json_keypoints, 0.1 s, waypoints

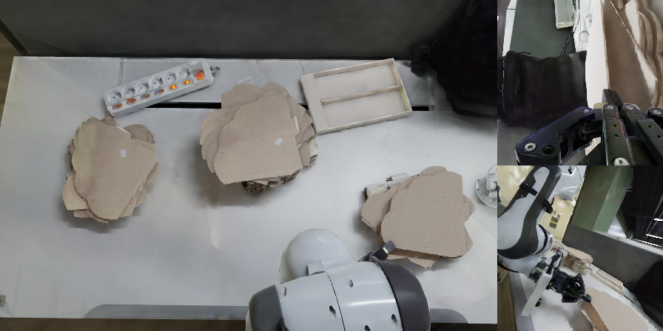R 394 -174 98, 57 -81 -16, -9 13 -99, 3. Camera 255 167 1193, 30 0 -95, 0 -100 0
{"arm": {"points": [326.4, -76.8, 117.3, 395.3, -175.4, 109.5, 393.2, -172.5, 87.2]}}

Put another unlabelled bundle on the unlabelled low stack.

{"arm": {"points": [327.7, -78.7, 121.3, 396.7, -177.2, 108.3, 392.7, -171.4, 78.8]}}
